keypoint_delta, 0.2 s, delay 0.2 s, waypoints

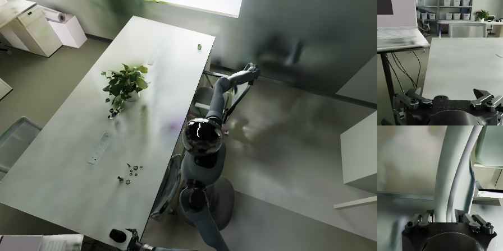R 593 1249 1271, 28 76 58, -94 9 34, 38. L -417 1322 -10, -88 34 32, 34 0 94, 101. Camera 1448, 0 86 52, 100 0 0

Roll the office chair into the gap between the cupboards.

R470503518498501498508499499 L499501500500500496502500505
